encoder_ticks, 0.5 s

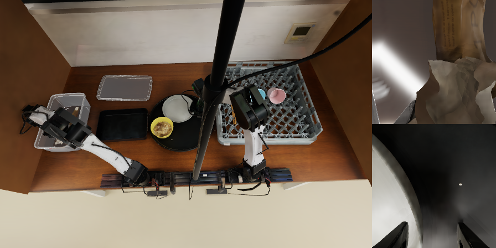R joints 29 117 74 -33 -11 54, 350 -12 25, 12 30 -95, -38 -87 -33, 41. L joints 61 138 113 -55 -3 58, 241 690 26, 4 16 -99, 4 -99 -16, 27. Camera -191 42 916, 47 0 -88, -3 -100 -2
2380,3376,2891,1672,1920,2658,41,2737,3623,3331,1421,2015,2702,27

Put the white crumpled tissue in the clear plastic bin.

2380,3376,2891,1672,1920,2658,42,2732,3612,3328,1419,2036,2700,0
